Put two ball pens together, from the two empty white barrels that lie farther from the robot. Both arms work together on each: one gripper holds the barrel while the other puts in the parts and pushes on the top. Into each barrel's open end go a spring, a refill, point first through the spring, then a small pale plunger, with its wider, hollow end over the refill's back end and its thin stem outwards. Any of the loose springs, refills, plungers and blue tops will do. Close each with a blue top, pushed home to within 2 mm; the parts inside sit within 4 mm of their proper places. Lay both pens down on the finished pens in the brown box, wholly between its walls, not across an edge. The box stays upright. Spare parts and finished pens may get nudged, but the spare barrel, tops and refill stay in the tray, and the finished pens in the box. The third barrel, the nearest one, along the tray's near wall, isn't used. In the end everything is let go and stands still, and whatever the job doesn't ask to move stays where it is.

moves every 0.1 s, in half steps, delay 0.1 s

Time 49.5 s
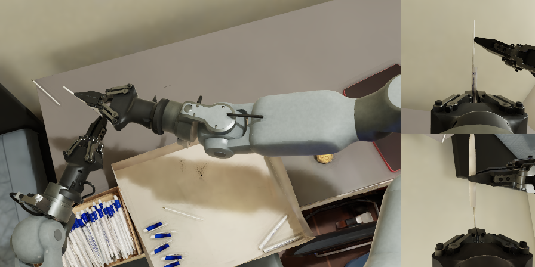C574 R430739335405513529469489406001e583684306 L443759330537505593582451470009e427746175

R513524498
R513528496500500500500
R511526498e508522489 L498496502
R513530498e510522490 L496494501
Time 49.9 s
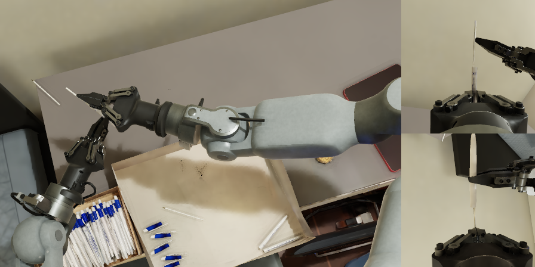C574 R431740334405510529470490405001e584686306 L444760330537506593582451470009e427746175

R513532498 L496492501
R515536496 L497492504
R515540496499502496500 L495492503
R511530496
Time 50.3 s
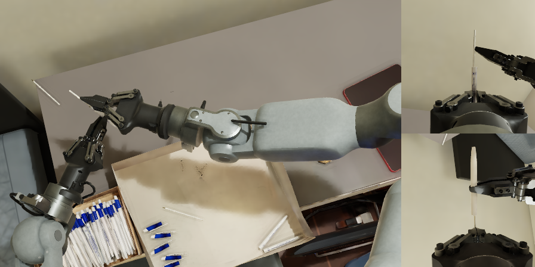C574 R433745333405513530469489406001e585689304 L442757331536504593582452470009e427746175

R502504500e505514493 L509512493
Re505510495 L507510495
R499496504500500502514 L507508497
R499494504500500502512 L507506497
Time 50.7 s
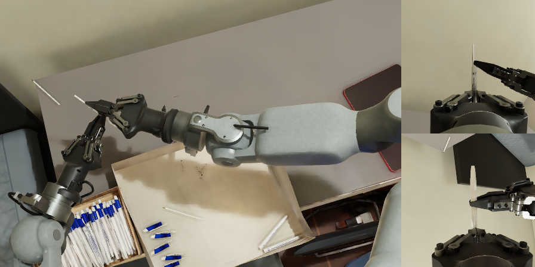C574 R433746333405513530469489406003e586691303 L442758331536505593582451470009e427746175

R499494504500500502508 L504504499
R499494504 L496502499
R499496504 L496502501
R499496504 L496502501
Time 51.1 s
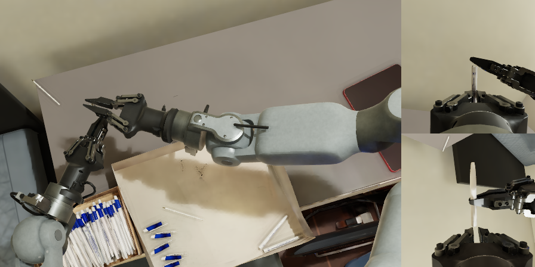C574 R433746333405512529469489406012e586691303 L444758330537505593582451470009e427746175

hold
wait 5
R513490496
R525482494
R548480490503498496500
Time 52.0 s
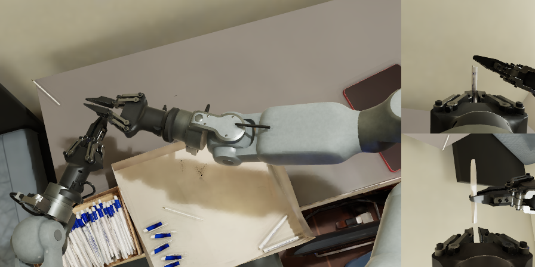C574 R435744333405511529469488406012e589689302 L443758330537505593582451470009e427746175

R565482487503496492500
R548490494
R545502498509492485500
R555512487515482474500
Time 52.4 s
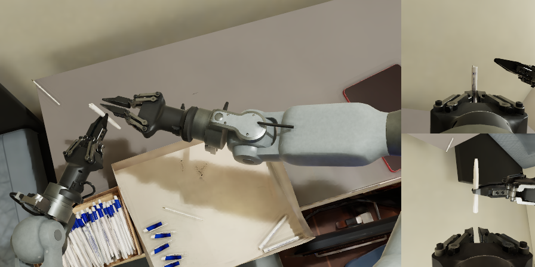C574 R444743329405517525474493404012e598683299 L443758330537505593582451470009e427746175

R567510497517482472500
R567514501517484472500
R565520499517482471500
R563520497515482470500
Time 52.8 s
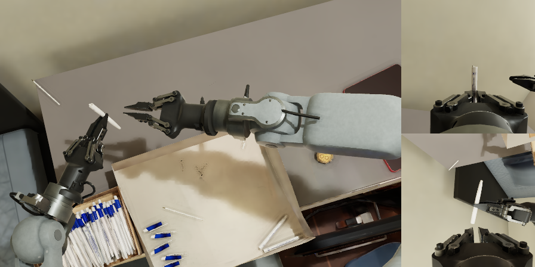C574 R457747327407535514489509401012e605675295 L443758330537505593582451470009e427746175

R561520498517482471500
R559522498517480472500
R557526498515482472500
R559530500517482471500
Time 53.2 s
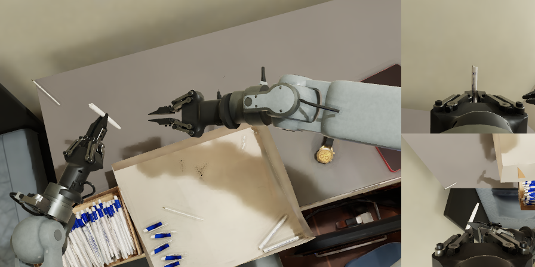C574 R469753326415553506506521402012e610669292 L443758330537505593582451470009e427746175

R557530498517480471500
R555530497515482472500
R553530497515482472500
R554532495515480470500
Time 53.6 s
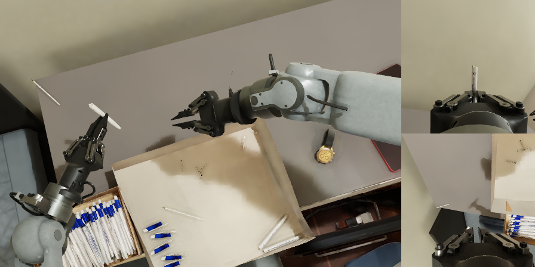C574 R481760325428569501526529408012e611664291 L443758330537505593582451470009e427746175

R552534495517480471500
R548536492517480472500
R548538490515480472500
R548538492515480470500
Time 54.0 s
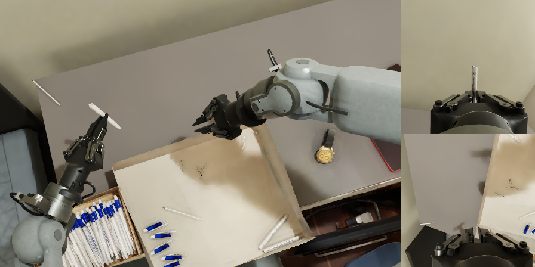C574 R493767324444583501545532417012e610661292 L443758330537505593582451470009e427746175

R546538492515478470500
R544540491515478472500
R544544491515480472500
R542546489515480470500e445452535
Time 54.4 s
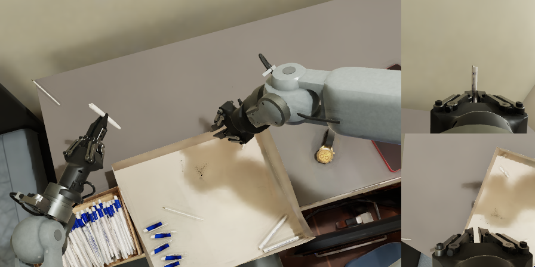C574 R503776324462593505563529428012e605657296 L443758330537505593582451470009e427746175

R541548489515478470500e430442543
R544546493516476468500
R539548495516478468500
R534552490515478470500e395460545
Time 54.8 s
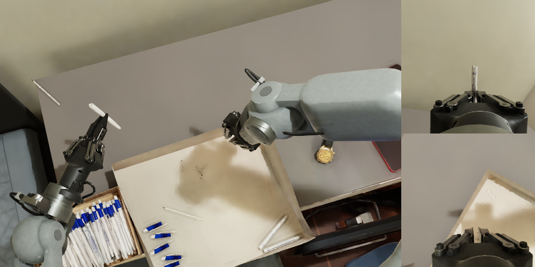C574 R511786323482598511578521441012e591650304 L443758330537505593582451470009e427746175

R530556489515476470500e374464545
R532556491516476468500
R517534495510484479500
R512534492507486483500e407494518
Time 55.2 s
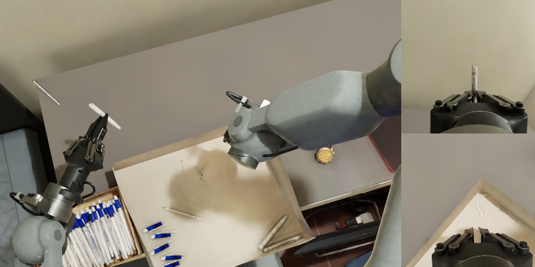C574 R516795322498598519588511454012e571646311 L443758330537505593582451470009e427746175

R514538500509488481500e391494518
R513536498509484481500
R509524497506488489500
R507522495503494492500e433498503
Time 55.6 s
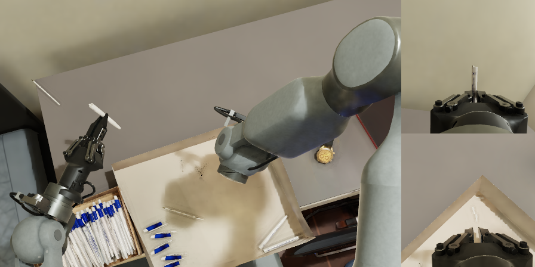C574 R518801322506597525592504461012e555646313 L443758330537505593582451470009e427746175

R504522501503496492500e425494499
R504518503503494492500
R502516502503496494500
R504516499503496496500e444500494
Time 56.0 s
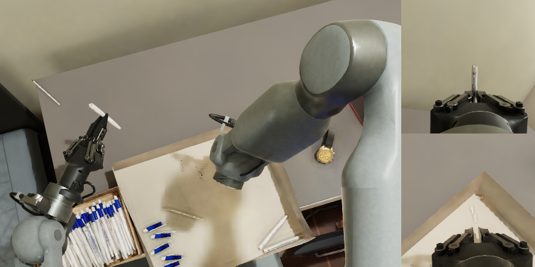C574 R519805322509596527593501463012e545647313 L443758330537505593582451470009e427746175

R504516499503496496500e436496493
R506512503503494494500
R501508504
R502504500
